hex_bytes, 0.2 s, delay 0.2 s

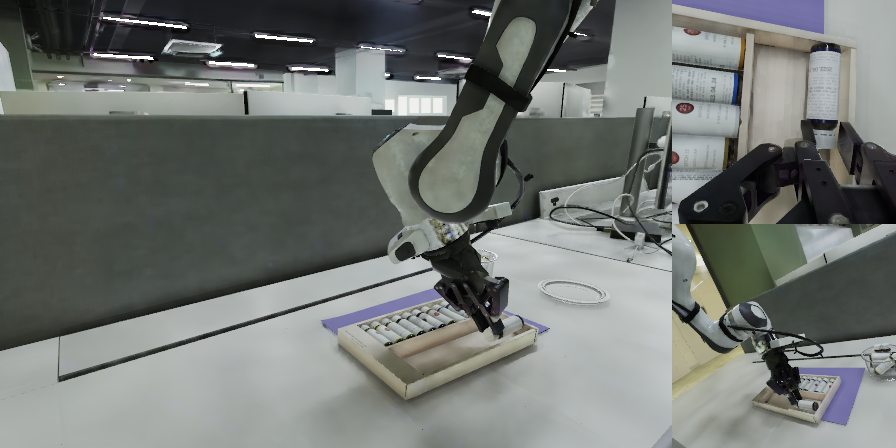R 242 308 588, 48 88 -1, 51 -29 -81, 19. Camera 354, -1 22 97, 100 2 0

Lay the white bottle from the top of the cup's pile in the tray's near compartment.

7FA82280A800800800FFD
